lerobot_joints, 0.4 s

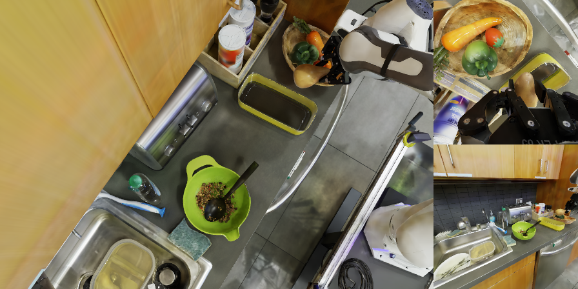R joints -30 -7 -8 -146 30 142 -104, 405 -248 156, 29 19 -94, -65 76 -5, 40. Camera 407 307 1194, 13 -21 -97, -85 -53 0
{"j1.pos": -29.6, "j2.pos": -7.3, "j3.pos": -8.1, "j4.pos": -145.6, "j5.pos": 30.4, "j6.pos": 142.1, "j7.pos": -103.7, "grip.pos": 46}

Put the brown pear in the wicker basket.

{"j1.pos": -33.9, "j2.pos": -0.9, "j3.pos": -12.2, "j4.pos": -139.5, "j5.pos": 27.1, "j6.pos": 139.4, "j7.pos": -99.6, "grip.pos": 0}
